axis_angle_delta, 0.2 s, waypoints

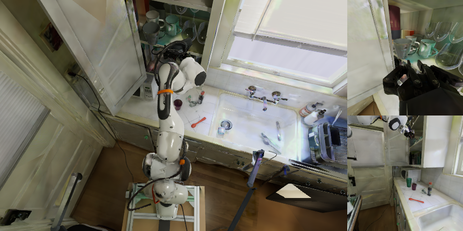R 725 -10 729, 86 44 -26, 45 -89 1, 31. Camera -95 -33 1493, 45 -1 -89, 0 -100 1

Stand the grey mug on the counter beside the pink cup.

position: 3.8 -0.5 1.5; rotation: 0.39 -0.13 -0.91 1.3; gripper: 3.1
